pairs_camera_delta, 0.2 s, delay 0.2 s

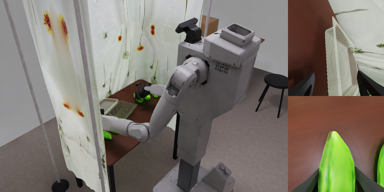R -53 9 2257, -40 34 85, 82 -28 50, 46. L -363 140 2033, -24 -20 95, 10 -98 -18, 61. Base. Head 0 60. Camera 1317, 0 -83 -56

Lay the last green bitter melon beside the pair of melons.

R: position x=-2 y=+2 z=-2 rotation rx=-0.3 ry=-0.2 rz=+0.1 grip=-16 | L: position x=-3 y=+1 z=-3 rotation rx=-0.1 ry=-0.2 rz=+0.1 grip=+1 | base forward=+0 left=+0 turn_left=+0.0
